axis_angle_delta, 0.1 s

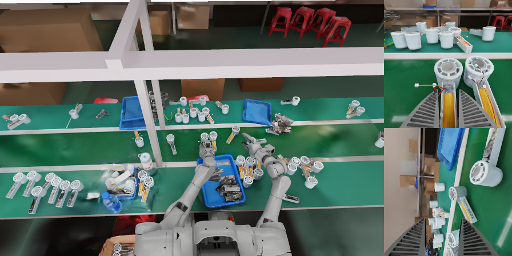R 663 -301 153, 88 29 -38, -36 -12 -93, 64. L 715 -47 24, 85 1 -53, 1 -100 1, 35. Camera -121 78 1242, 63 -2 -78, -2 -100 1

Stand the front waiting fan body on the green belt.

right position: 0.0 0.0 0.0; gripper: 6.5
left position: 0.0 0.0 0.0; rotation: 0.79 0.04 -0.62 0.1; gripper: 2.5
